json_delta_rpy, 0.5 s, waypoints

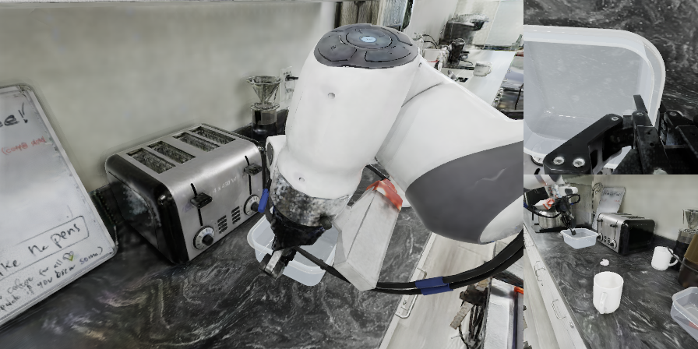R 498 266 95, 28 -10 -96, -11 98 -13, 12. Camera 321 519 447, 55 -66 -52, -78 -63 -3

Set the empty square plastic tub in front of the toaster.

{"arm": {"position": {"x": 2.2, "y": 17.9, "z": -33.5}, "rotation": {"roll": -0.4, "pitch": 0.3, "yaw": -0.1}, "grip": 0.01}}
